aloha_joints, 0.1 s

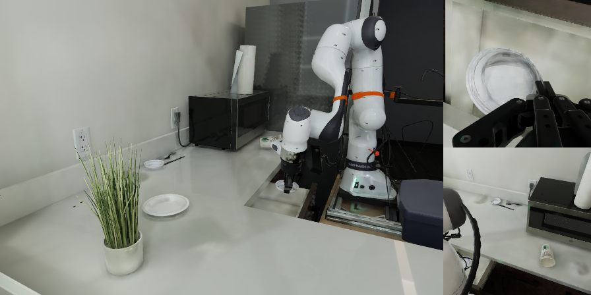R joints 14 6 46 -148 -32 136 70, 230 308 -9, 15 -32 -94, -25 90 -35, 4. Camera -31 1297 447, 47 -84 -27, -87 -49 0
[0.242, 0.102, 0.797, -2.583, -0.556, 2.378, 1.218, 0.05]

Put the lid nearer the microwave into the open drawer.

[0.340, 0.452, 0.626, -2.464, -0.856, 2.461, 1.451, 0.00]
